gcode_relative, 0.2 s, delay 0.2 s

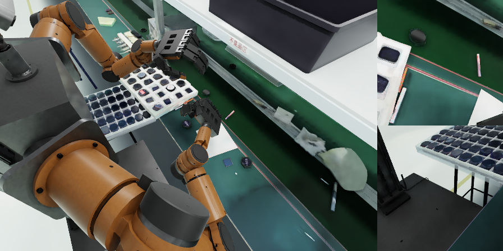R 375 -57 146, -58 64 -50, -75 -17 64, 50, tips -94 -72 150, -112 -134 151, -77 -140 150, -38 -91 42, -19 -109 34. L 444 9 312, 32 -35 -88, 80 -40 45, 76, tips -95 68 154, -122 148 154, -97 167 151, -37 91 42, -19 109 35. Camera 70 -559 823, 32 51 -80, 84 -54 0

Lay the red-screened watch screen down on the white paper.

T1 G91 G1 X6.7 Y-24.0 Z-24.2 A-11.5 B-9.9 C4.8 S47.4
T1 M100 (thumb) 0.8 -0.9 -0.9
T2 G91 G1 X0.0 Y0.0 Z0.0 A0.0 B0.0 C0.0 S75.3
